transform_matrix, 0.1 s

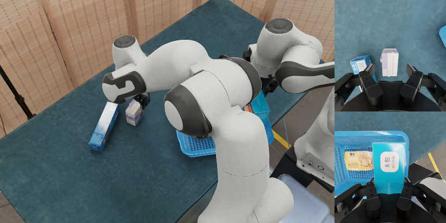R 253 -140 218, 0 0 -100, -57 -82 1, 49. L 586 148 111, 0 0 -100, -94 -35 0, 73. Camera -54 565 1174, 41 -38 -83, -68 -73 0
right matrix: 0.824 -0.567 -0.002 0.253 -0.567 -0.824 -0.005 -0.140 0.001 0.005 -1.000 0.218; gripper: 0.049
left matrix: 0.351 -0.936 -0.003 0.586 -0.936 -0.351 0.002 0.148 -0.003 0.002 -1.000 0.111; gripper: 0.073

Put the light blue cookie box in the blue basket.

right matrix: 0.825 -0.565 -0.001 0.254 -0.565 -0.825 -0.004 -0.139 0.002 0.004 -1.000 0.171
left matrix: 0.350 -0.937 0.002 0.587 -0.937 -0.350 0.000 0.148 0.000 -0.002 -1.000 0.082
